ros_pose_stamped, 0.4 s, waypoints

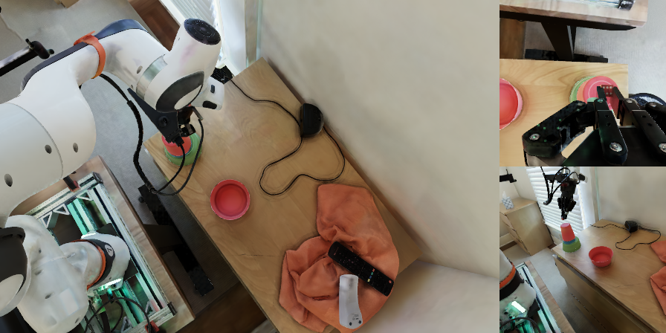R 357 171 198, -47 -5 -88, -11 99 0, 14. Camera 408 -140 1065, 9 14 -99, 85 -53 0
pose: {position: {x: 0.3575, y: 0.1708, z: 0.1984}, orientation: {x: 0.055, y: -0.969, z: 0.013, w: 0.242}}
gripper: {position: 0.0137}

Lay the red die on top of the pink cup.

pose: {position: {x: 0.3576, y: 0.1700, z: 0.1852}, orientation: {x: 0.056, y: -0.969, z: 0.013, w: 0.242}}
gripper: {position: 0.0000}
